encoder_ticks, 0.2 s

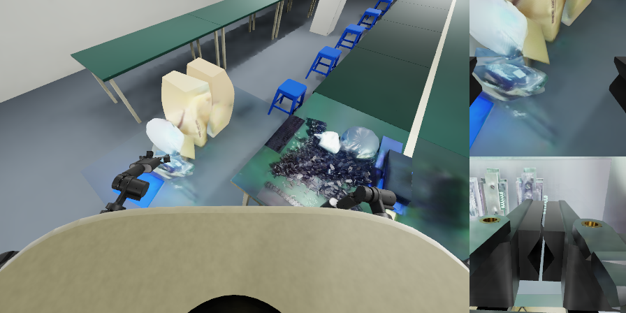R joints -105 70 104 -96 25 90 29, 300 -453 34, -6 5 -100, -66 -76 0, 1. L joints -81 -91 104 -100 20 45 -20, 608 416 186, 75 2 -66, 1 -100 -3, 78. Torso joints 309. Base. Camera 120 0 935, 54 0 -84, 0 -100 0
855,2844,3235,959,2328,3067,2383,1,1127,1016,3233,907,2270,2559,1817,78,309,0,0,2048

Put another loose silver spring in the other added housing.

850,2845,3235,955,2329,3068,2384,0,1127,1016,3233,907,2270,2559,1817,78,309,0,0,2046
